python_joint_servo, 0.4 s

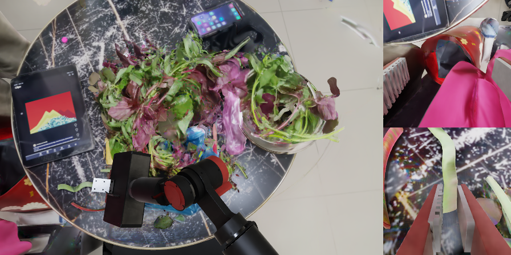R joints 144 -123 -98 -18 18 55 -60, 398 185 16, 11 58 -81, 99 -15 2, 11. L joints -53 91 108 -134 -114 -17 33, 401 411 164, 31 0 -95, -95 -3 -31, 70. Camera 360 18 648, 26 -7 -96, -6 -100 5
right.servo_j([2.509, -2.150, -1.706, -0.316, 0.310, 0.962, -1.050])
right.gripper.move(0.011)
left.servo_j([-0.929, 1.596, 1.889, -2.343, -1.989, -0.303, 0.579])
left.gripper.move(0.070)

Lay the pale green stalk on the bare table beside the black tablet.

right.servo_j([2.512, -2.151, -1.705, -0.315, 0.310, 0.960, -1.050])
right.gripper.move(0.010)
left.servo_j([-0.926, 1.605, 1.884, -2.343, -1.996, -0.307, 0.577])
